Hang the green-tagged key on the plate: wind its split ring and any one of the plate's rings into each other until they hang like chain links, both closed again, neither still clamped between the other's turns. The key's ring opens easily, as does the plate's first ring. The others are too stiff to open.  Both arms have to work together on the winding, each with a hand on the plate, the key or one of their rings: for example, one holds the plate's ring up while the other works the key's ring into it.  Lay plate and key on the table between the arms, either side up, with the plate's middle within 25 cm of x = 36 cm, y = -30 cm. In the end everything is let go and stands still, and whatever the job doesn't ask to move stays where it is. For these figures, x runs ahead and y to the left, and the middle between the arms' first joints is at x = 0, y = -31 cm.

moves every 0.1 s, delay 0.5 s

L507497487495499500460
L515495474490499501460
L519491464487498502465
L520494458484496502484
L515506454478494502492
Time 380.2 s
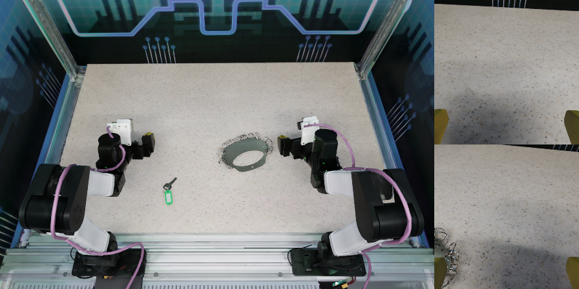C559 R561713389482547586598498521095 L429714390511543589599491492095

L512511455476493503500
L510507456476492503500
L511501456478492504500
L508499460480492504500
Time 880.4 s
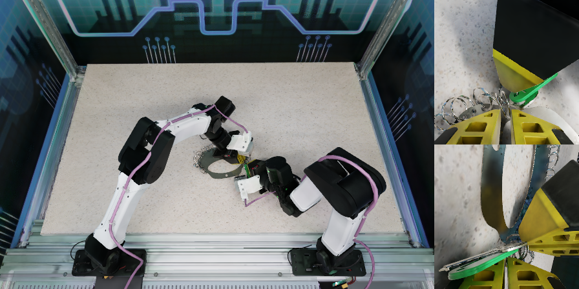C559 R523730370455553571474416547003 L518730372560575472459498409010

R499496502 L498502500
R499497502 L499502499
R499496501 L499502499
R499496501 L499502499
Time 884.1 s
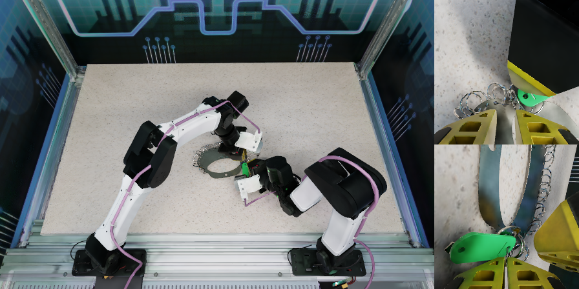C559 R522729370454552572474415546003 L519727374542589483461501408017

L499505498
L499505498
L499505499
L499505499
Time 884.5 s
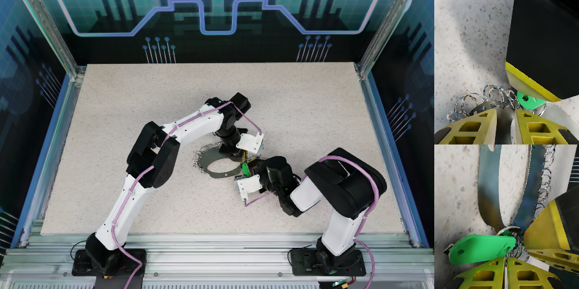C559 R522729370454552572474415546003 L519728374539590483461499408017

L499505499
L499504499
L499504499
L499504499
L499504499
L499504499
L499504499
L499504499
L499504499
L499504499499500500512
L499504499499500500512
L499504498499500500506
L499501498
L499500498
L499500498
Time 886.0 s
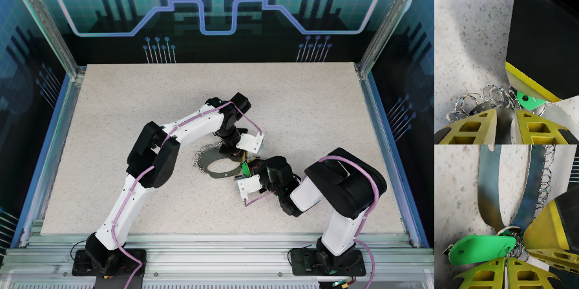C559 R522729370454552572474415546003 L519728374539590483461500408020

L502499498499500497500
L504498498498501494500
L503498497498500493500
L502499496498500494500
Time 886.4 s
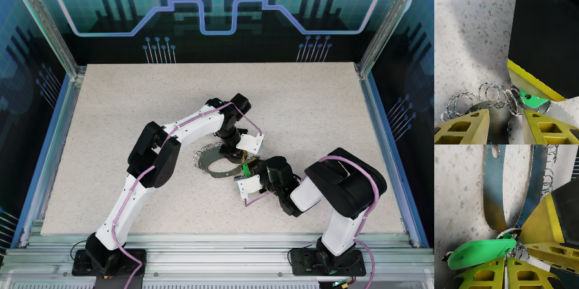C559 R523729370454553571474415546003 L519730374539591483461499408028

L501500495499501496500
L499502494498501498500
L499502495
L499502494
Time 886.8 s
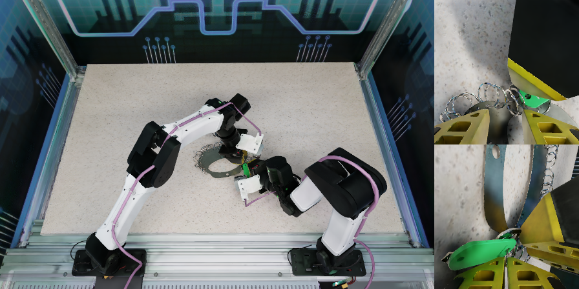C559 R523729370454553571474415546003 L519730374540590482461499408028

L499501495
L499501495
L499501494
L499501494
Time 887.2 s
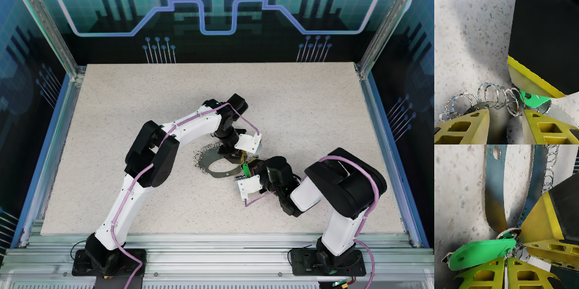C559 R523730370454553571474415546003 L518730374543588482461500408028

R499499501 L499501495
R499498502 L499500494
R499498502 L499499494
R499498502 L499499494
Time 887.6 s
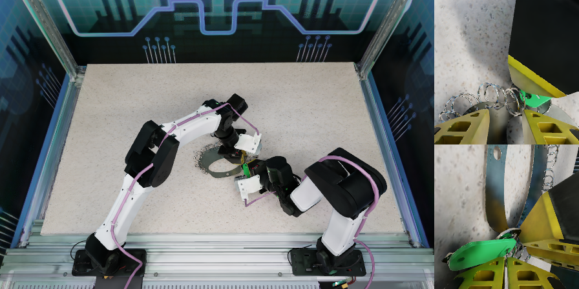C559 R523730370454553571474415546003 L519730374543588482461500408028

R499498502 L499499494
R499498502 L499499494
R499498502 L499499494
R499498501 L498499495498501500507
R499498501 L497499495498501500507
R499498501 L496500494498501501505
R499498501 L495500493497501501500
R499498501 L494501493497501501500
R499498501 L493501493497501501500
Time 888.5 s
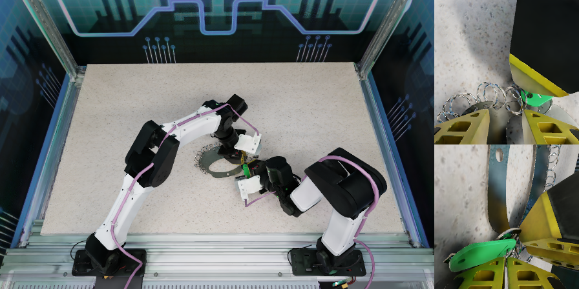C559 R523730370454554571474416547003 L519730374544588482461501408030

R498498501 L492502494497501501500
R499498501 L491502494497501501500
R499498501 L492502493497501502500
R499498501 L492502493497501502500
R499498501 L494500492497501502500
R500498502 L494499492497501502500
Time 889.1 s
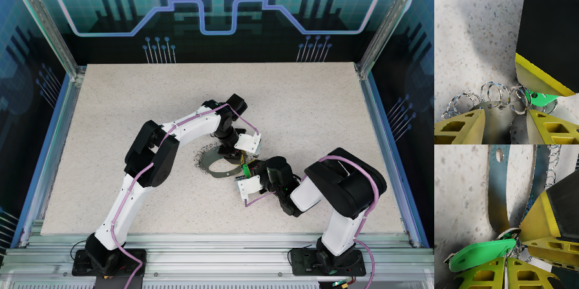C559 R523730370454554571474416547003 L519730375545588483461502408035

R500498502 L494500492497501502500
R499498501 L494500492497501502500
R499498501 L494500492497501502500
R500498501 L494499492497501502500
